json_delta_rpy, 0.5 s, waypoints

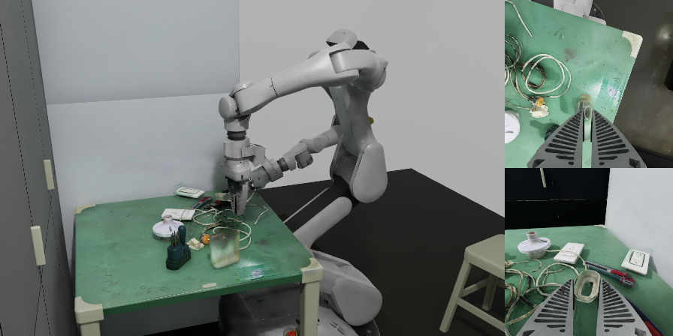R 414 -135 72, 87 -19 -45, -22 -98 0, 44. L 495 267 189, 0 0 -100, -26 96 0, 13. Camera 955 1693 877, -32 -88 -34, -94 34 0

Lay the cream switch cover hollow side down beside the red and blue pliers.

{"right": {"position": {"x": -20.8, "y": -31.3, "z": 12.6}, "rotation": {"roll": -26.2, "pitch": 6.7, "yaw": 10.7}, "grip": 0.33}, "left": {"position": {"x": 0.0, "y": 0.1, "z": 0.0}, "grip": 0.12}}
